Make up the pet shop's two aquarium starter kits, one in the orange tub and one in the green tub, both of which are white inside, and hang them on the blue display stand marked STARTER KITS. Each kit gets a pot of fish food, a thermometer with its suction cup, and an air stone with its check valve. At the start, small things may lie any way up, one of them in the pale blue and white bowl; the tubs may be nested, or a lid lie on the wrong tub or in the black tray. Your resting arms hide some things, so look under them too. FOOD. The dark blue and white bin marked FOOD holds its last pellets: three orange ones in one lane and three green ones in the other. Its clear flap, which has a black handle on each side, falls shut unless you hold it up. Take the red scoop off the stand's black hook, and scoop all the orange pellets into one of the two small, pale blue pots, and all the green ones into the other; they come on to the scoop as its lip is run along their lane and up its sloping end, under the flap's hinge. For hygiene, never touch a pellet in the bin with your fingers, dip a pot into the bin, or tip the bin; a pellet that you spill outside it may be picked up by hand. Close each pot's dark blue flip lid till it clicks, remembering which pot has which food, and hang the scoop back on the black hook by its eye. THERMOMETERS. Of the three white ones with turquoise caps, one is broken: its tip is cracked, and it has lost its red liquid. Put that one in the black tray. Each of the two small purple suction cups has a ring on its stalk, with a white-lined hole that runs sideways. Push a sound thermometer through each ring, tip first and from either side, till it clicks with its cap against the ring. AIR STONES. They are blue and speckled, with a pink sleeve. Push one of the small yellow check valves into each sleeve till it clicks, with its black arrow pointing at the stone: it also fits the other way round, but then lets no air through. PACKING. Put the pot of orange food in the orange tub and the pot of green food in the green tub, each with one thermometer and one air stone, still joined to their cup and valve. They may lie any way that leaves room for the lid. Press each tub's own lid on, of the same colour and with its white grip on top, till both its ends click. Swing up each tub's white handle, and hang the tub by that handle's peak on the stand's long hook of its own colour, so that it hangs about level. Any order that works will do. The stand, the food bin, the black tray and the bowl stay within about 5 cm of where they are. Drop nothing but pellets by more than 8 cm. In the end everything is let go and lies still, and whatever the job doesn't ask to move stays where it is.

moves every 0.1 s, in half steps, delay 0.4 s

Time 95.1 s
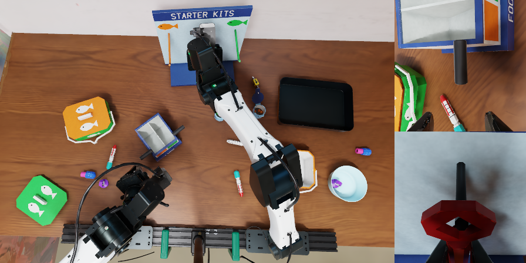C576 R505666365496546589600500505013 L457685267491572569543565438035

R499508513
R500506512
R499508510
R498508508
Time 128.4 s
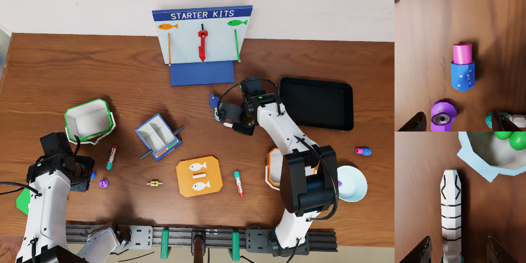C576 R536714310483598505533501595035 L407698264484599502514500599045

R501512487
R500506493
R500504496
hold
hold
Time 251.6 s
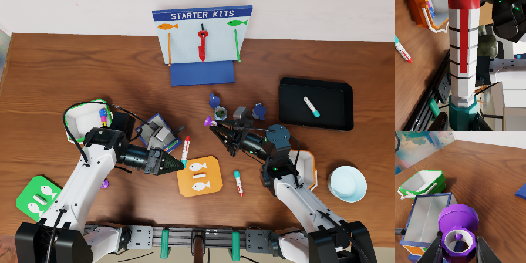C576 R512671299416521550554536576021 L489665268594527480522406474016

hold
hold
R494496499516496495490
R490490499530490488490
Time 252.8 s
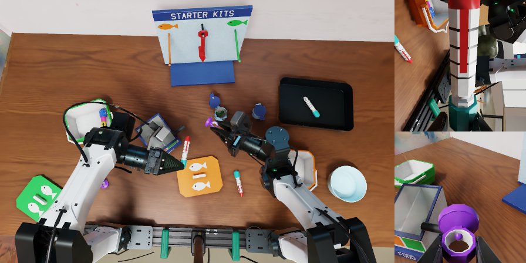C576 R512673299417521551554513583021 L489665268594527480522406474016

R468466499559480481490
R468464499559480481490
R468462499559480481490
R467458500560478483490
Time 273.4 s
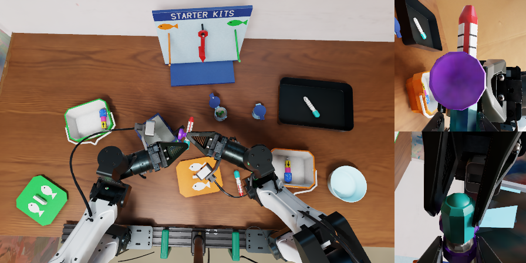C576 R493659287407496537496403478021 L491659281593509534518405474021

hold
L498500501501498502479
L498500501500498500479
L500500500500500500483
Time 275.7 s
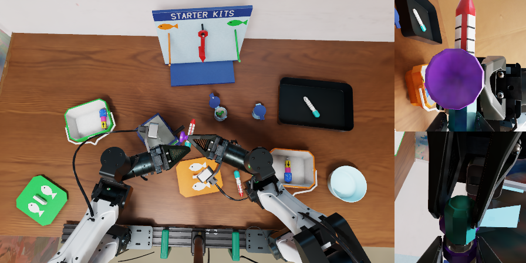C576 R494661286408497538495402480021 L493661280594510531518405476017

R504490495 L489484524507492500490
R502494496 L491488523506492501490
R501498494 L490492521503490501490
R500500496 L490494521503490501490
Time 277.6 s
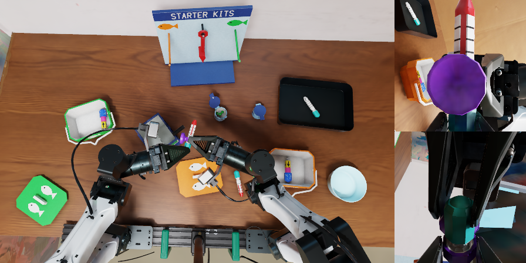C576 R494659284407495537496403478021 L493660279596508526515405474017

R506504498 L483496530503482501490
R507504500 L482496531503482501490
R509504499 L480496532501482502490
R511504498 L480498532501482502490
R511504498 L478496533503482501490
R512506497 L478496536504482502490
R513506499 L478498536501480502490
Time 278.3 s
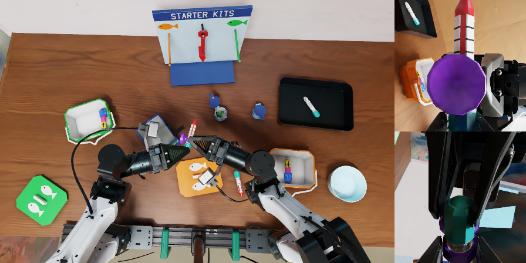C576 R494659284407495537496403478021 L492659279596508526515405473017

R512506500 L477496538502478503490
R513506501 L477498538501478502490
R511504502 L477496538504476502490
R511504502 L477496538503476501490
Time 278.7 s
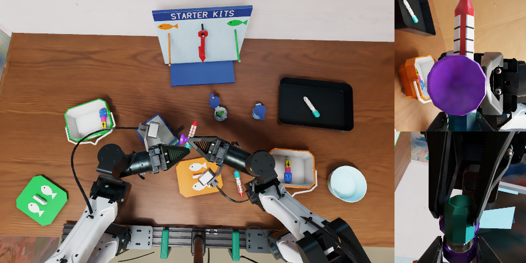C576 R494659284407495537496403477020 L492659278597508524514405473017

R511504502 L477496538503476501490
R511504502 L477498538503476501490
R511506502 L477498538501476502490
R511506502 L475500539501476502490
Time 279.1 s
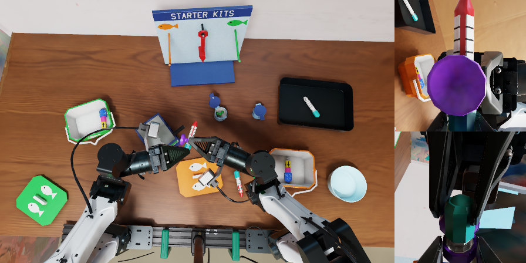C576 R495659284407495537496403478021 L492659278597508523514405473017

R511508502 L477500541501476502490
R511508502 L478500540501476502490
R509508503 L478500540501476502490
R508508502 L480500539501476502490
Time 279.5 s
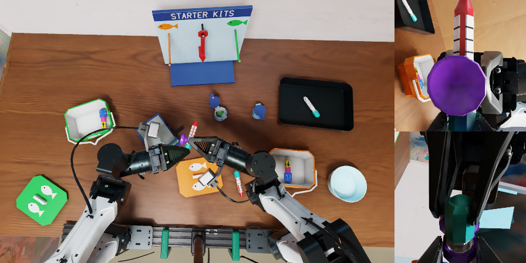C576 R495659283407495537497403477020 L493659278597508523514405472017

R507508503 L483500540501476502490
R505508504 L484500539501476502490
R502508503 L487500539501476502490
R500508504 L489500538501476502490
R498508504 L490500537501476502490
R496508505 L492500536499476503490
R493508504 L492500536499476503490
R492508503 L493498533501478502490
R492508503 L492500531501480502490
R494508502 L492500531498480501490
R494508502 L492500529498480501490
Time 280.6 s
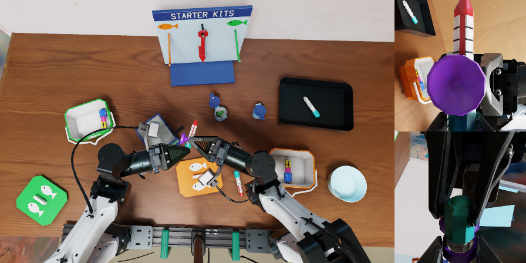C576 R495659284408494538496403477021 L493659279597508524515405472017

R494508502 L492500529498480501490
R494508502 L492500529498482501490
R494508502 L491500527498482501490
R494508502 L491500527498482501490
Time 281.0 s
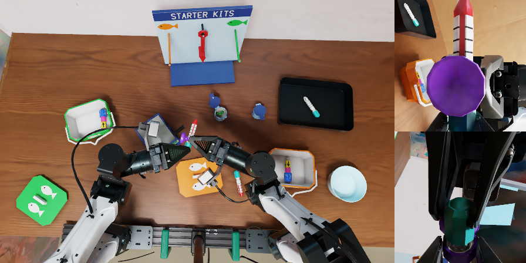C576 R495659284408494539496403477021 L493659279596508526515405472017

R494508502 L491500527498482501490
R493510497 L491498530500482500490
R492510495498494497490 L490498533501480502490
R491514489496492498490 L489496535503480501490
R488516481495488496490 L489492538503478501490
R486518478495486496490 L486490542506476501490
R484520472495484496490 L485488543506476501490
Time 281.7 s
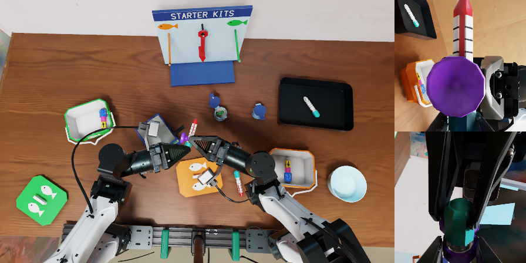C576 R495659284408494539496403477020 L493659279596508526515405472017

R484522468494482494490 L484486546507474500490
R482524461494480494490 L484484549510474501490
R479526456494476494490 L481482552510472501490
R478528450493474493490 L481478555512470500490
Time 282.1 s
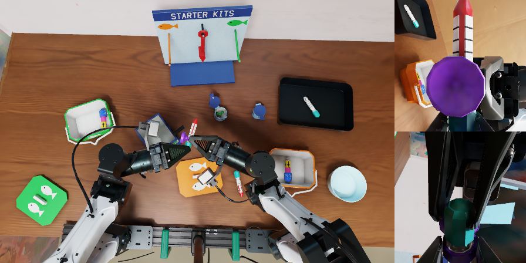C576 R495659285408494540496403477020 L493659279596508526515405472017

R478528450493474493490 L481478555510470501490
R477530446491472494490 L481478555512470500490
R475532442491468494490 L480476558513470501490
R475532442491468494490 L479476556512470500490
R475532442491468494490 L479476556512468500490
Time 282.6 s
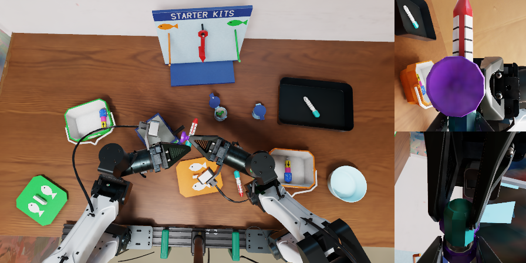C576 R495659285409494540496403477020 L493659280596507526515406471017

R475532442493468493490 L479476556510468501490
R475532442493468493490 L479476556510468501490
R475532442493468493490 L479476556510468501490
R475532442493468493490 L479476556510468501490
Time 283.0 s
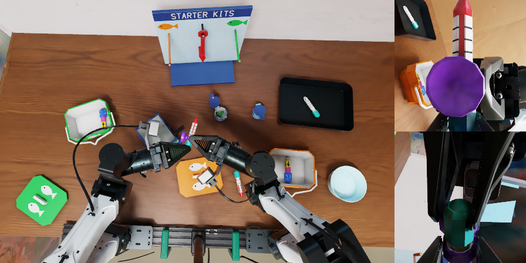C576 R495659285409494541496403478020 L493659280596507526515406470017

R475532442493468493490 L479476556510468501490
R475532442493468493490 L479476556510468501490
R475532442493468493490 L481476555510470501490
R476530444493470493490 L481476552510472501490
R474530445493470493490 L482478550510474501490
R475528447493470493490 L484478549510474501490
R475528447493472493490 L486478545510476501490
R475526450494472494490 L488478541509478499490
R475526450494472494490 L489480538509480499490
R476524451494474494490 L490480537507482500490
R477524453494474494490 L493482533507484500490
R477522457494476494490 L492482529507486500490
R477522457494476494490 L496482527507488500490
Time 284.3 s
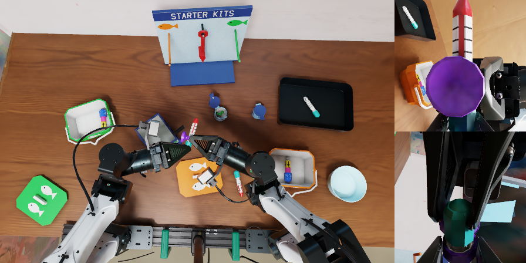C576 R495659285409494541496403478020 L493659280596507526515406470017

R479520459495478496490 L496482524507490500490
R478518462495478496490 L497484521507490500490
R478518462495480496490 L499484517507492500490
R479518464495480496490 L501484516506494498490
R479516464495480496490 L501484513506496498490
R477516465495480496490 L502486511506498498490
R477516465495480496490 L504486509
R477514465495480496490 L503486508
R477514465495480496490 L503486508
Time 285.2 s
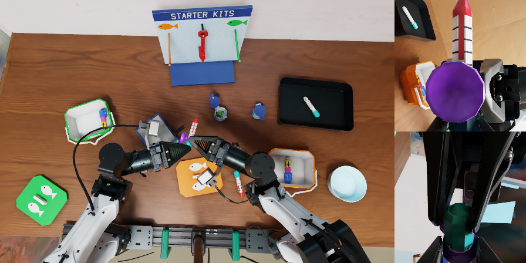C576 R495659284409494541496403478020 L493659280596507526515406469017

R477514465495480496490 L503486508
R478514466498480497490 L503486508
R478514466498480497490 L503486508
R478514466496480498490 L503486508
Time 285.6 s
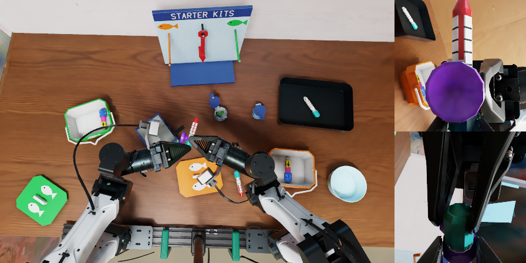C576 R495659285409494541496403478020 L493659280596507526515406469017

R478514466496480498490 L503486508
R478514466495480496490 L503486508
R489508483499490498490 L502494506503498501518
R500500500500500500490 L501500502500500500518
L501500502500500500515
R499496503 L502502496
R499496503 L487500487
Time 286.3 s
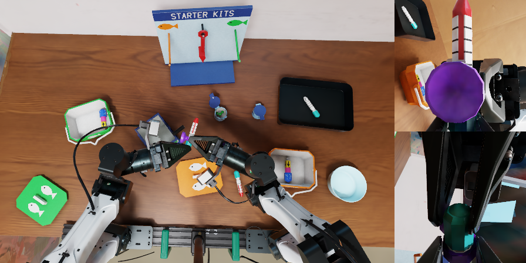C576 R495659285409494541496403478020 L493659280596507525515406469017

R500496504 L473500477
R500496504 L465498463500510500500
R502494506 L467500448500516500500
R509498506491506501490 L474508441496518500508
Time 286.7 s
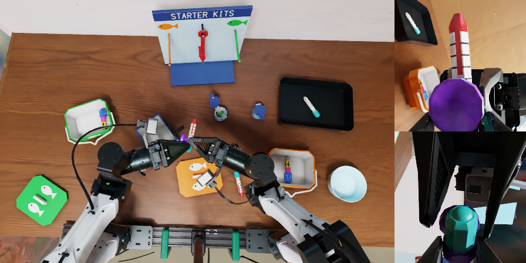C576 R494659284408495540496402479020 L492659282595507529516406469034

R518502505479510501490 L482514438489518502508
R527502504471514502490 L493520438479514504500
R535504506464520504490 L501518442474510505500
R540506510460524504490 L503510448474504507500
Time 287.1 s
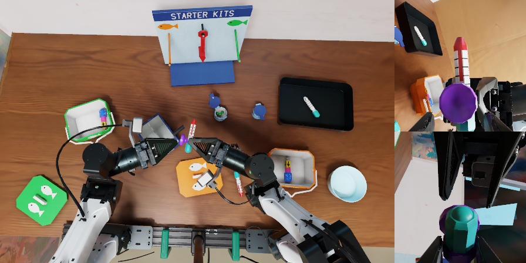C576 R494660283408496539496402480020 L483657283593507536519406470036

R544508512457526506490 L500502460474498507500
R549508516457530506490 L494502468476494511500
R549510516455532508490 L488506474473492510500
R549508516457532506490 L480512477472492511500
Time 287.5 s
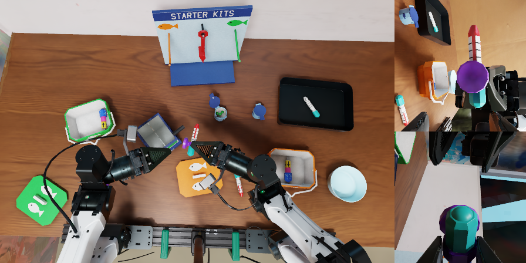C576 R497661281409504542494400497021 L479661277592517535522403489041

R547508517459530507490 L477514475470492512500
R545504519460532509490 L475514476472492511500
R545500519460532509490 L473514480475494509500
R546496520460534509490 L468520480470492509500
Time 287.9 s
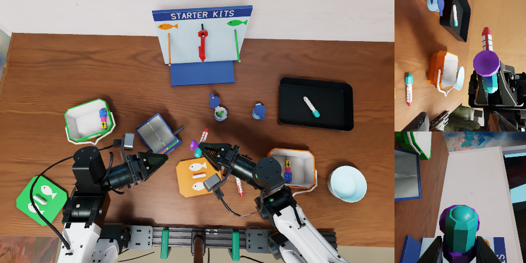C576 R502664280414516549495403523021 L476664272588531537528405513041

R546486523463536509490 L464524478468492509500
R543476527469536511490 L461524480470494509500
R543476527469536511490 L459522484472494508500
R542478525469536511490 L453526483470494509500
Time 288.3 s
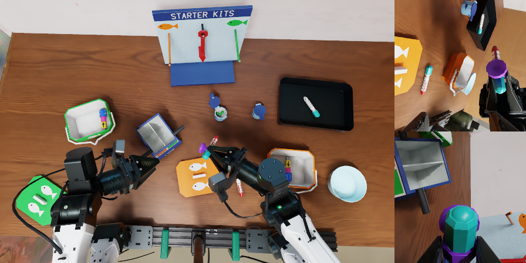C576 R508669278421530553500413549021 L469668269580546537533413537041

R541480523470536509490 L449528483469494511500
R541478523472536508490 L449530483470494509500
R538478523475534509490 L454528487477496508500
R532476524482530509490 L468520487482498505500
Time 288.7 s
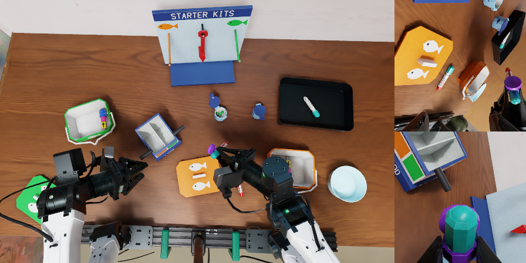C576 R514672278428541556509425566021 L461673266574558533533425558041

R527474523488526508490 L476516489485500503500
R523474521492522505490 L484512489487500501500
R521474522493518504490 L487510491487500499500
R518474524497516502490 L493508493489500498500
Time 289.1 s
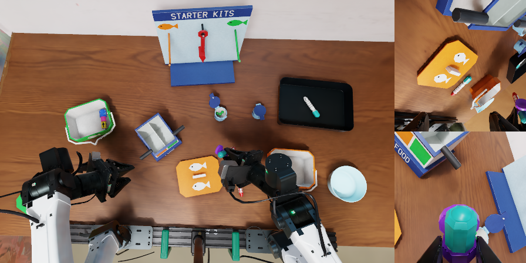C576 R520674278437553557522442578021 L449678264566570526532442575041

R515474524499514503490 L498506494491500497500
R516478521498514501490 L500504493491500494500
R515480519497514502490 L501502494491500494500
R516478521498514501490 L501502494491500494500
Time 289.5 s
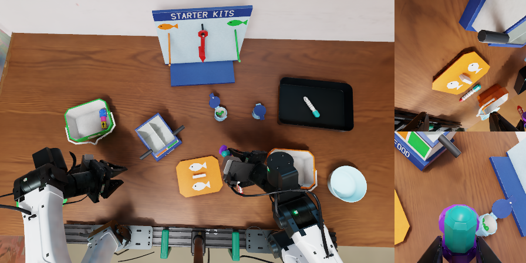C576 R522674278440557557530450581021 L443681263562575522532450580041

R514476522501512502490 L504500495494500494500
R512476523503510501490 L511498495496500493500
R511476521503508501490 L515496497497502492500
R509476521504506500490 L518496498498502489500
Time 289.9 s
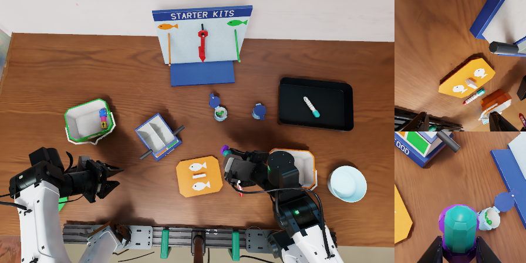C576 R523674278442558557533453582021 L440683262561577520532454583041

R509478521504506500490 L518494498498502489500
R509478521504506500490 L519494497498502489500
R506484517504504500490 L517494501502502492500
R504494509 L515494502502500492500
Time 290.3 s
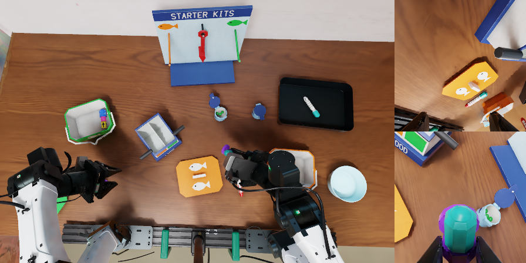C576 R524674278443559557535455582021 L439683262559579518532456584041

R502498503 L511496502503500493500
L510498501
L507500500
L506502498
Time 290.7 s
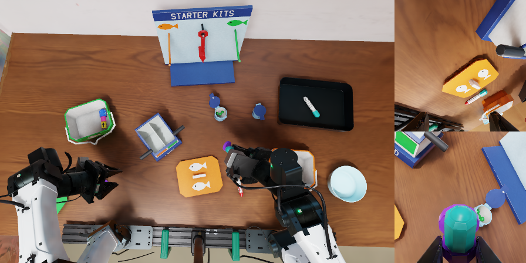C576 R525672280444558559537453580021 L439683262560578517531457585042

L505502497
L502504496
L502504496
L502504496
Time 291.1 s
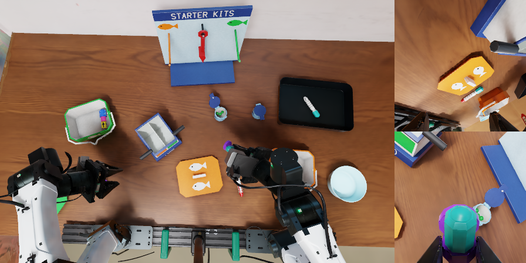C576 R525672280445558560537453580021 L440682262562576519530455584042

L501502497
hold
hold
R510504501489510502490 L472514494486494504500
R521508499479518504490 L444528491475488509500
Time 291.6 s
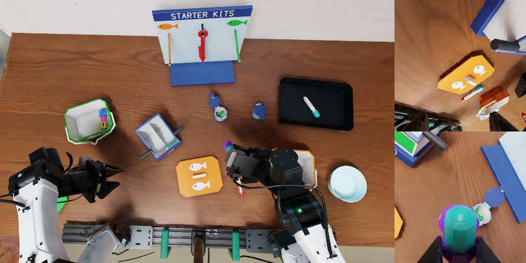C576 R525672280445558560537453580021 L441682262563576518530455584042

R521510499479518504490 L444528491475490509500
R521512499477520505490 L429528493474490515500
R523514495473522506490 L416526495473490517500
R523514495473524506490 L414528496470488517500
R524514497473526506490 L411532491469488518500
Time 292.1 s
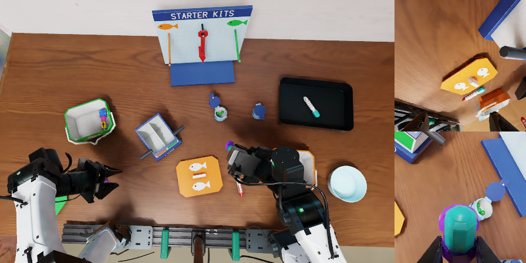C576 R527672280447561559541457581021 L438685261563577515527461588042

R526516495472526504490 L405532489469488518500
R524514497474526505490 L408532490469488518500
R525514498474528505490 L405532489469488518500
R528516496470530505490 L403534489469488518500
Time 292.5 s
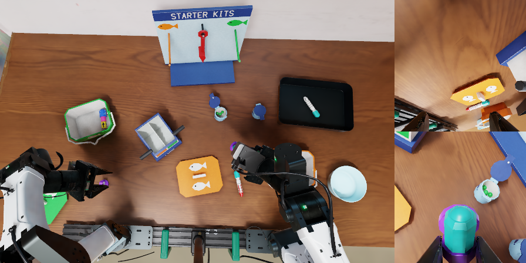C576 R530673280452568556550468581021 L429690260559580508523474594042

R524514497474524505490 L415528490474490515500
R526514495474528505490 L442518492481492512500
R529516493470532505490 L462508493489496512500
R533520493464538504490 L472502497492496510500
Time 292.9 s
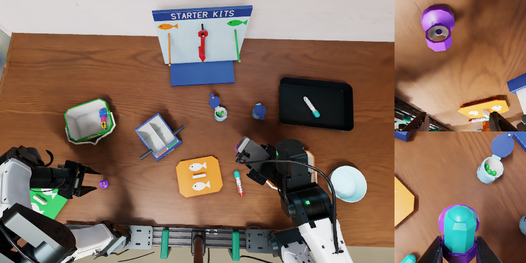C576 R534675280458575552560480577021 L417695259555583499519489598042

R536520493464540504490 L473502498494496509500
R536520493466540503490 L474502500495496508500
R536518493466540503490 L474502500495496508500
R536520493466540503490 L480502499496498505500
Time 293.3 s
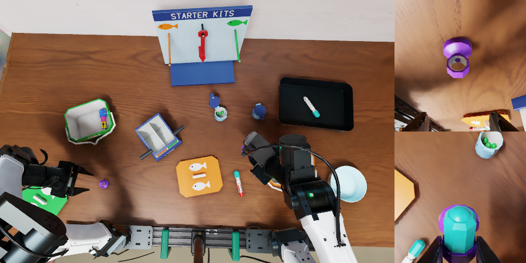C576 R538676279464580547570490571021 L412697258553584494517496598042

R536520493467542500490 L489502498
R537520491467542500490 L494502499
R537520491466544498490
R540520491466544498490
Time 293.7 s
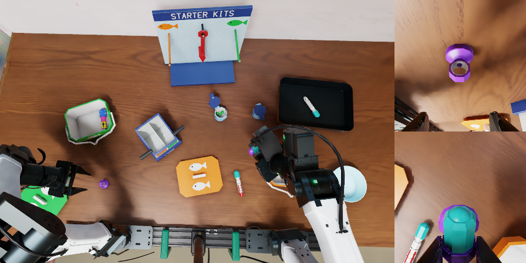C576 R545679279471588537582503557021 L410697259551586493516498599042

R540522491465544497490
R538522490466542496490
R537520491468540494490
R538520490468542494490
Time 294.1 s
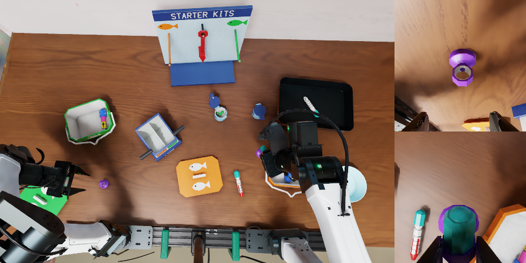C576 R551682278479595524593512534021 L408698258550586492516500599042

R540520489467542493490
R541522486466544491490
R539520487467542490490
R527516490476530492490
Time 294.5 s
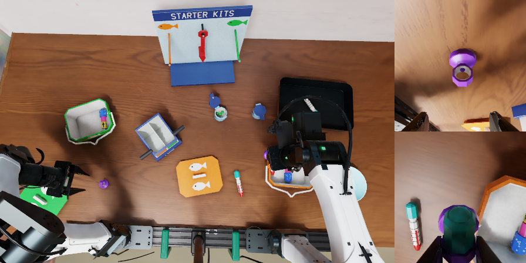C576 R558685277484598511598514512021 L408698258550586492516500599042

R524514489479526492490
R520512487480524494490
R522514486480524494490
R519512488482518495490
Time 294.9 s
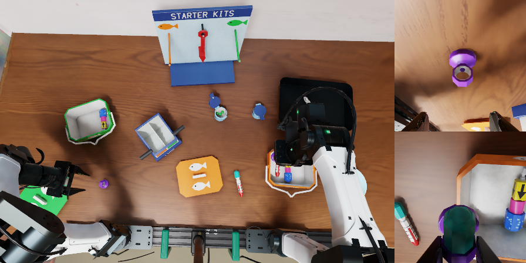C576 R564688277489599498599511489021 L408698258550586492516500599042

R516512488482518495490
R516512488482518495490
R517512486481518493490
R516510488484514494490
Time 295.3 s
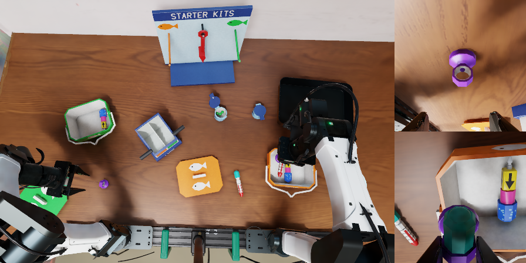C576 R567689277490599491597508478021 L408698258550586492516500599042

R510508489488510496490
R505506490491506497490
R502506489492504498490
R501506487492502498490
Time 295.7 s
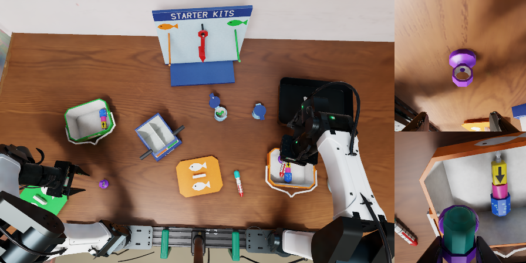C576 R570690276491598485595504469021 L408698258550586492516500599042

R501506487492502498490
R501506490
R500504493
R501504494
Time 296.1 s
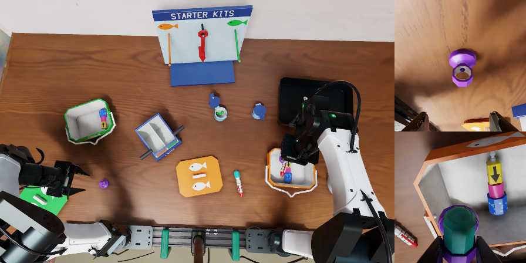C576 R571690276492598483594502466021 L408698258550586492516500599042

R500504496
R500502496
R500502496
R500502496
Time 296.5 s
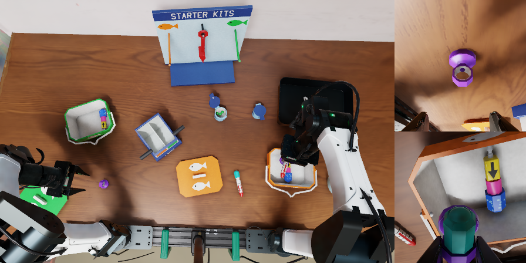C576 R571691275493598481594501465021 L408698258550586492516500599042

R498502497
R498502497
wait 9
R499514498
R498528497
R499540498
R499542503
R499542503
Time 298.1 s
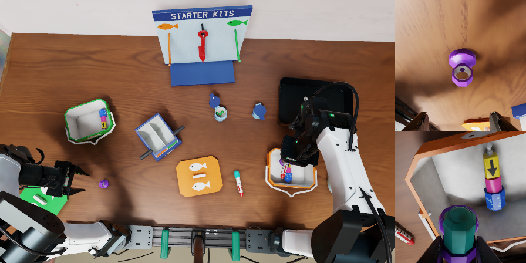C576 R571691275493598480594500465021 L408698258550586492516500599042

R498540501
R498540501
R501540502
R501530502
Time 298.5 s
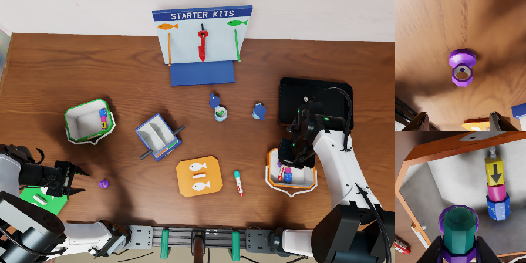C576 R571697274492598480594500465021 L408698258550586492516500599042

R499524503
R500522504
R500524504
R499522503
